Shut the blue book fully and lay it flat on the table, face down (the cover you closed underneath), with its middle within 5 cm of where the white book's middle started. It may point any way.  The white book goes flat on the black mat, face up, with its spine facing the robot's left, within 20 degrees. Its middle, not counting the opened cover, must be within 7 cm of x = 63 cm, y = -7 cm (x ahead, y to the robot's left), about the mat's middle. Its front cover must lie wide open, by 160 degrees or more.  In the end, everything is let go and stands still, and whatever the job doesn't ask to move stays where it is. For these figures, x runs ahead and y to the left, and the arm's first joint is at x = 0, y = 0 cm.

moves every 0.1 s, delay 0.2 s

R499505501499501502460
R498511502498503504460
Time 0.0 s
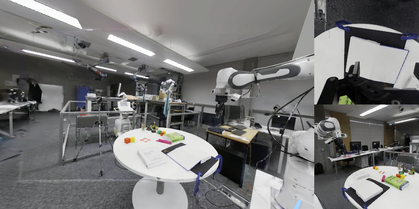C505 R617532439509598516433518428088e701467347

R495526506494507509460
R492540510491510514464
R489556514487515519474
R488567517485518522483
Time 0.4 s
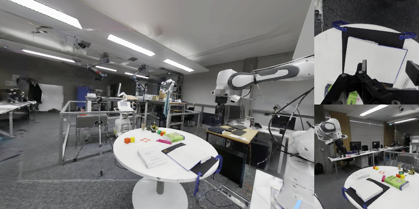C505 R616538440504599512430511430058e700467349

R487573518483520524492
R487575518483520525500
R487574518484519525500
R486573518484518525500
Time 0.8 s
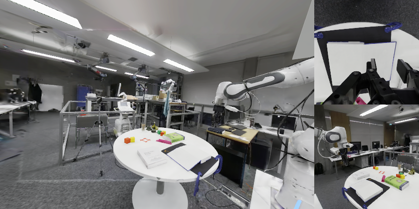C505 R613559445481598496418482445040e698465356

R486572517486519525500
R486571517487519525500
R489569517490520524500
R491568517492520523500
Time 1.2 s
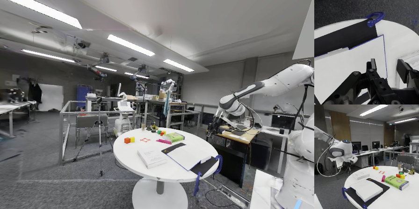C505 R608580449452587486419451468040e690464369

R493563515495520522500
R497546513498515515500
R497544511499515516500
R494542509500517519500
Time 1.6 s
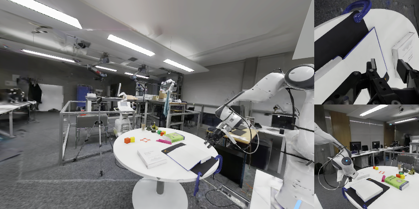C505 R606599451431572492429430490040e678465383

R494547509500520522500
R498550509501519519500
R501549510502517515500
R502538511503513510500
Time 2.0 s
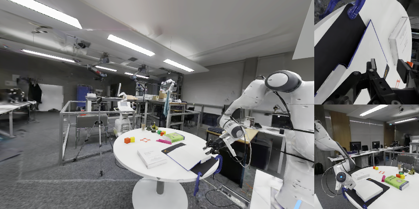C505 R603611451417556504444417505040e666470393

R500527509503509507500
R498514508503505504500
R497504508503502503500
R497499509503501502500
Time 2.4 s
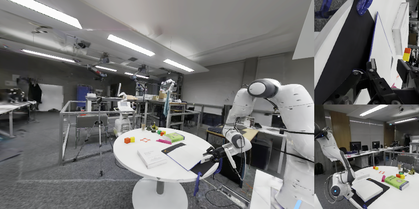C505 R604622451414549514452413510040e656477402

R497496509502501502500
R498497507502501502500
R498497506
R499498505
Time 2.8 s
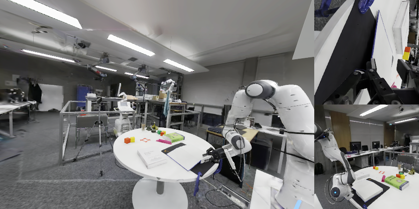C505 R604622452414548514453412509040e655478404

R500499503
hold
hold
hold
